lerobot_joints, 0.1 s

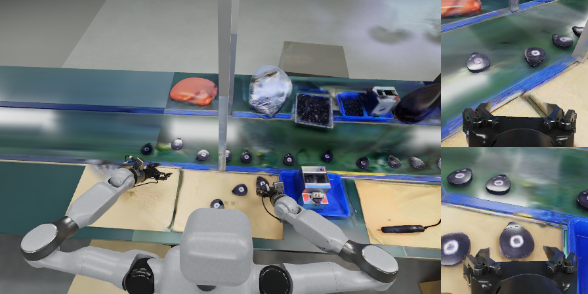R joints -146 -8 95 126 102 -24 34, 486 -250 47, 66 17 -73, 25 -97 1, 87. L joints 108 12 -63 -108 -85 26 12, 534 287 95, 58 -42 -70, -57 -82 1, 87. Camera -82 -49 1243, 56 4 -83, 6 -100 0
{"right_j1.pos": -145.7, "right_j2.pos": -8.4, "right_j3.pos": 94.8, "right_j4.pos": 126.3, "right_j5.pos": 102.5, "right_j6.pos": -24.0, "right_j7.pos": 33.8, "right_grip.pos": 99, "left_j1.pos": 108.4, "left_j2.pos": 11.5, "left_j3.pos": -63.4, "left_j4.pos": -107.6, "left_j5.pos": -85.4, "left_j6.pos": 26.2, "left_j7.pos": 11.6, "left_grip.pos": 99}

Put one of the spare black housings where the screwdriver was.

{"right_j1.pos": -148.2, "right_j2.pos": -13.4, "right_j3.pos": 93.5, "right_j4.pos": 121.4, "right_j5.pos": 101.5, "right_j6.pos": -20.1, "right_j7.pos": 32.8, "right_grip.pos": 100, "left_j1.pos": 108.4, "left_j2.pos": 11.5, "left_j3.pos": -63.4, "left_j4.pos": -107.6, "left_j5.pos": -85.4, "left_j6.pos": 26.2, "left_j7.pos": 11.6, "left_grip.pos": 100}
